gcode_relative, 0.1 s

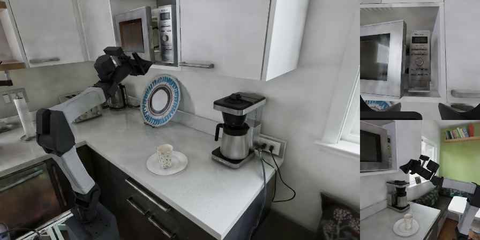R 419 75 544, 89 2 46, 2 -100 0, 74. Camera -212 -673 657, 70 60 -38, 64 -76 -3

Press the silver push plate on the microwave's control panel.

G91 G1 X-0.4 Y0.2 Z-0.6 A0.0 B0.0 C0.0 S73.9
